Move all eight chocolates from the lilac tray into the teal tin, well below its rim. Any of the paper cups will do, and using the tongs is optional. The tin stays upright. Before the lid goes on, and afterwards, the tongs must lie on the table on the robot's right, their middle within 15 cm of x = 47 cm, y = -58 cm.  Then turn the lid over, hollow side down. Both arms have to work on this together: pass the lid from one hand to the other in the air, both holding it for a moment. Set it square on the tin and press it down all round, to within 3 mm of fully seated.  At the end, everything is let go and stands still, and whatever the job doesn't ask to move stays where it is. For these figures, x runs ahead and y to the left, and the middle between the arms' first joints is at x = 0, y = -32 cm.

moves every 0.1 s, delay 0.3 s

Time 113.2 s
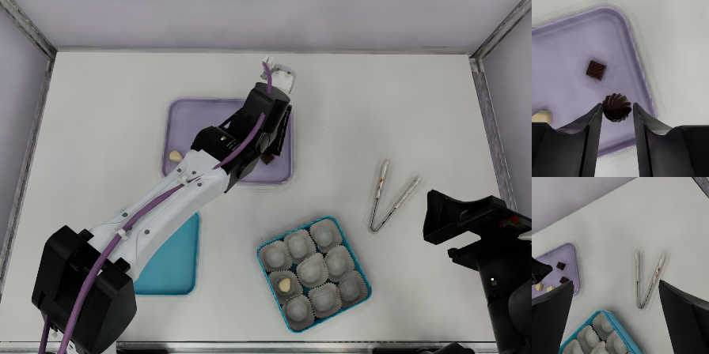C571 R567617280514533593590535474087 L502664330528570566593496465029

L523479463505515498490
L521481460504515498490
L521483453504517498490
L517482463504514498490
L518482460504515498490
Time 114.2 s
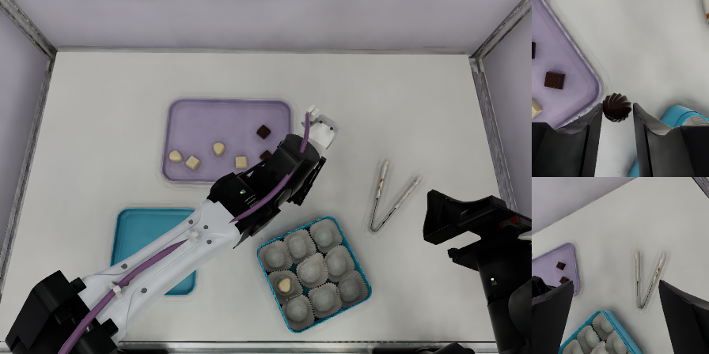C571 R567617280514533593590535474087 L515663305545569557580497440029

L511489450504517498490
L509487459504514498490
L510487457504516497490
L508488456504516497490
L505491450504517497490
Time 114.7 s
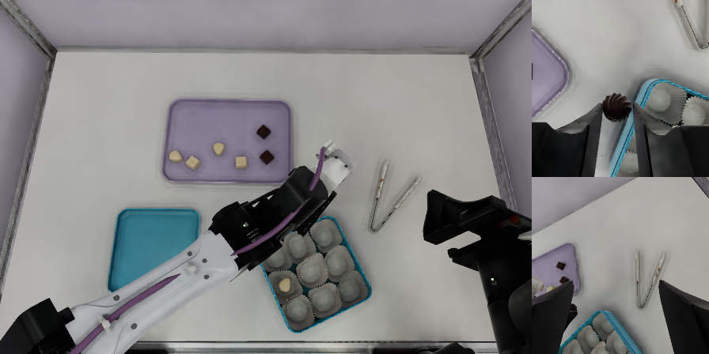C571 R567617280514533593590535474087 L520663291552569550570498429029

L504490459503514497490
L505491457503516497490
L504493461503515497490
L501496459503515498490
L501496460503514498490
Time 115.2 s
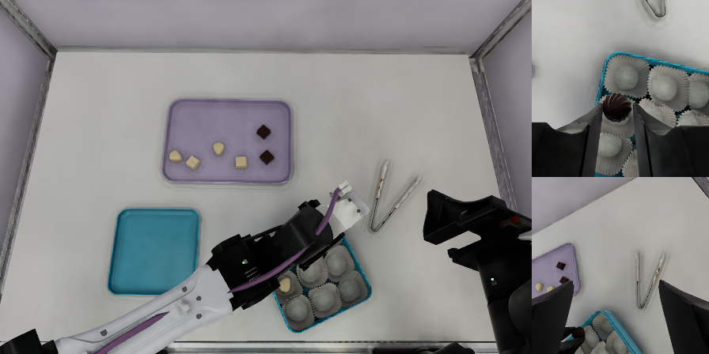C571 R567617280514533593590535474087 L523663276560568542558499419029

L502493470503512497490
L500497479502509498490
L499501486501507499490
L499504487500506500490
L498506487500506501490
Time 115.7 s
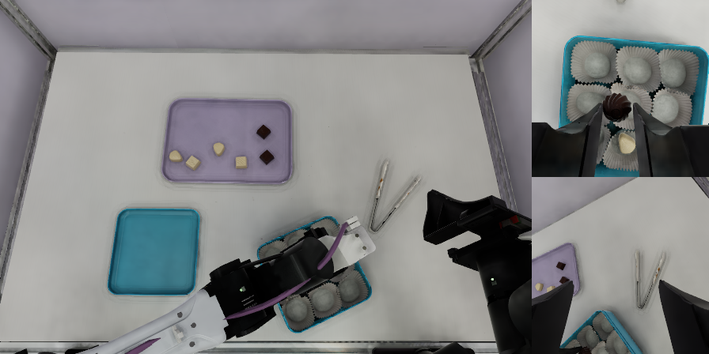C571 R567617280514533593590535474087 L524665265564568535547500412029

L499508487500505501490
L498510487500505502490
L498513486499505503490
L498515486499505503490
L497514488499505503490
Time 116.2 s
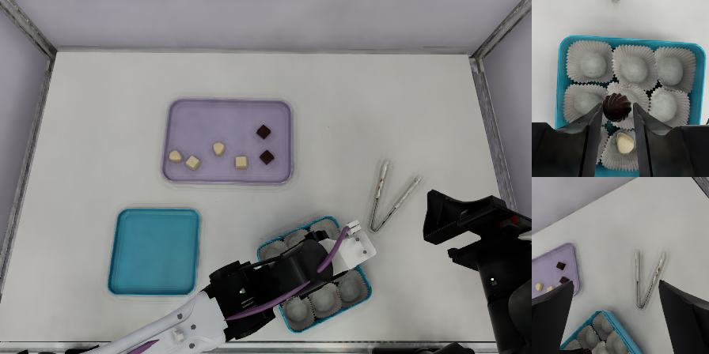C571 R567617280514533593590535474087 L524665265565568533546500411029

L497511489500505502490
L497508489500505502490
L498507490500505501490
L498506490500504501490
L498506490500504501490
